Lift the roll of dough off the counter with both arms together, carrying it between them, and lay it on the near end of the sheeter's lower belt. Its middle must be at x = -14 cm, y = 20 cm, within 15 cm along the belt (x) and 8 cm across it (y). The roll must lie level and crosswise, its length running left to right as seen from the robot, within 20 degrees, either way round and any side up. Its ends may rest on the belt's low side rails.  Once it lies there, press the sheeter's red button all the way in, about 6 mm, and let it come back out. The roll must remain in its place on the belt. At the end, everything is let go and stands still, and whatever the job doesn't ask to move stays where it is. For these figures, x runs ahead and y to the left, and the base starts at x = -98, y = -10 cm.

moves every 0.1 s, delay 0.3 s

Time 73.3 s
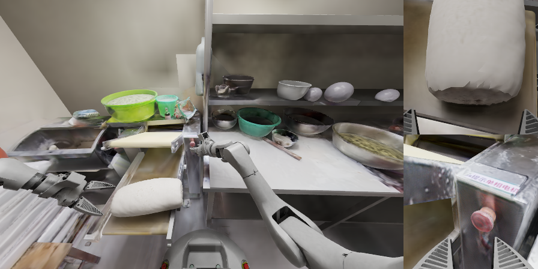C535 R482636402454558568583500556049e549604271 L381651321555583513520502402119e373541251 E500536

hold
hold
R499503501500500500460
R497504504500500500460
R496503506500500500469
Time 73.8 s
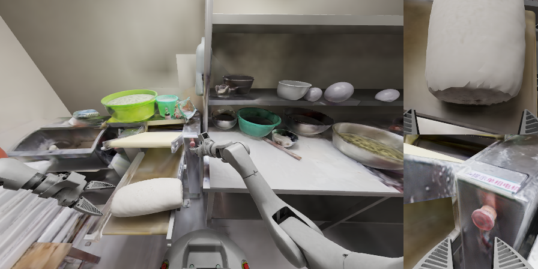C535 R482636401454558567583501556049e549604271 L381651321555583513520502402119e373541251 E500536

R495500507
R495498507
R496498507
R496498508
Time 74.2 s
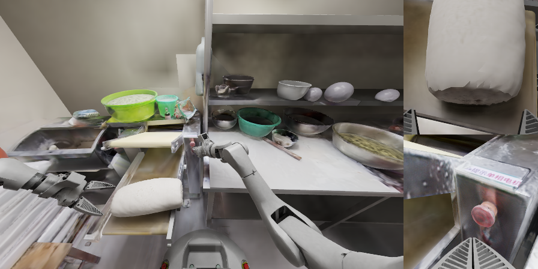C535 R481639402454559567583501556000e548603271 L381651321555583513520502402119e373541251 E500536

R496498508
R496498508
R497497508
R498497508
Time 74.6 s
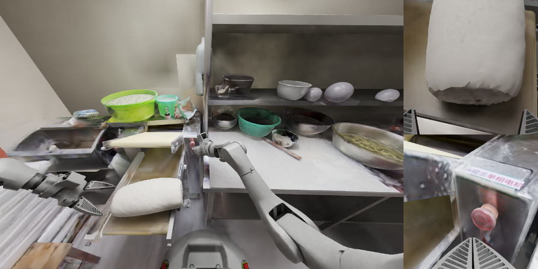C535 R480639404454559567583501556000e547603273 L381651321555583513520502402119e373541251 E500536

R498497508
R497498507
R496497508
R496497508
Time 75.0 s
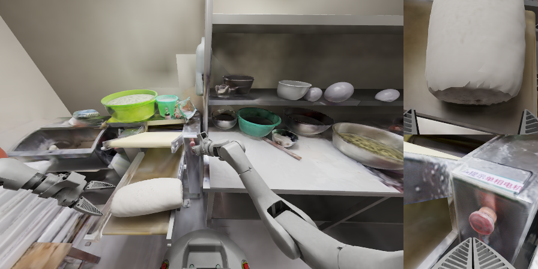C535 R480640406455559567583501556000e547602274 L381651321555583513520502402119e373541251 E500536

R497497508
R497498507
R497497507
R497497508
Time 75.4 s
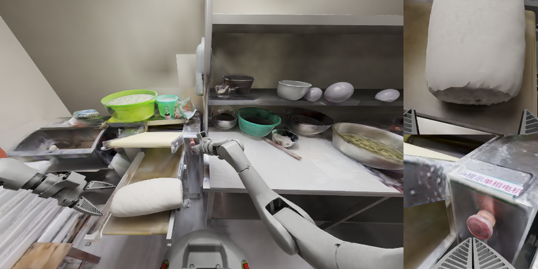C535 R479640408455559567583501555000e546601276 L381651321555583513520502402119e373541251 E500536

R498496508
R498496508
R498496508
R498496506
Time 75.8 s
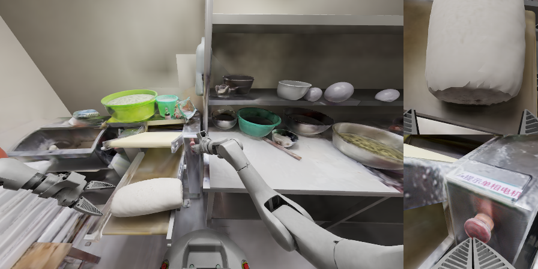C535 R479640409454559567583501556000e546600277 L381651321555583513520502402119e373541251 E500536

R498496505
R498496504
R498496504
R499496504
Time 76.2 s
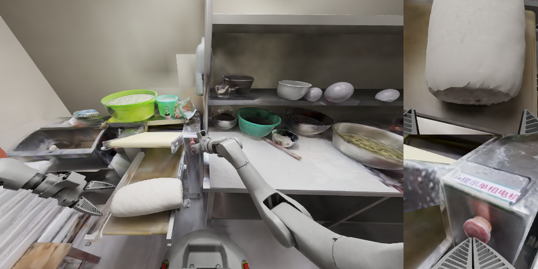C535 R479640411455559567583501556000e545599278 L381651321555583513520502402119e373541251 E500536

R499496504
R499496504
R499496503
R499496503
R499496503
R499496503
R499496503
R499496503
R499496503
R499496503
R499496503
R500500500500500500500
hold
R500499499
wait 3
